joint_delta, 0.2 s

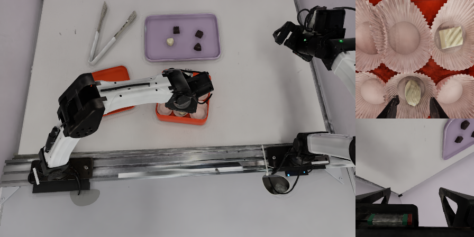R joints 1 71 53 -29 -7 32, 351 -371 184, 67 13 -73, 29 86 42, 90. L joints -69 127 101 -54 -12 -53, 202 -24 49, 25 -8 -97, -26 -97 1, 35. Camera -151 18 890, 34 -2 -94, -6 -100 0

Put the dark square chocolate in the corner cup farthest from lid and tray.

L510451573420494512499
